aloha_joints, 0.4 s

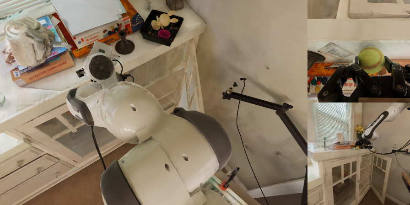R joints -9 22 -4 -116 10 181 -8, 737 -185 424, 65 -16 -74, 24 97 0, 62. Camera 176 13 1138, 31 -32 -90, -72 -69 0
[-0.156, 0.375, -0.073, -2.024, 0.178, 3.151, -0.146, 0.71]

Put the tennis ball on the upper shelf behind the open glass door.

[-0.080, 0.278, -0.153, -2.050, 0.155, 3.076, -0.113, 0.25]
